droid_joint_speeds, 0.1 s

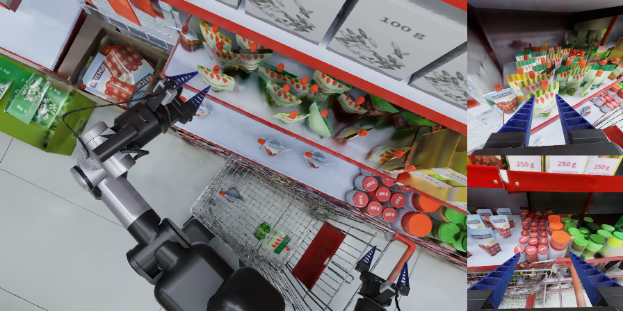R joints 4 -37 -30 -138 -59 57 -96, 437 -313 248, 93 26 -27, 28 -96 3, 103. L joints -7 84 71 -112 88 86 74, 381 427 555, 96 -8 -26, -8 -100 0, 45. Camera 259 197 1534, 5 5 -100, 70 -71 0

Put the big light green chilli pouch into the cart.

[0.00, 0.00, 0.00, 0.00, 0.00, 0.00, 0.00, 0.00, 0.01, 0.01, -0.01, 0.02, 0.00, -0.03, 0.02, 0.57]
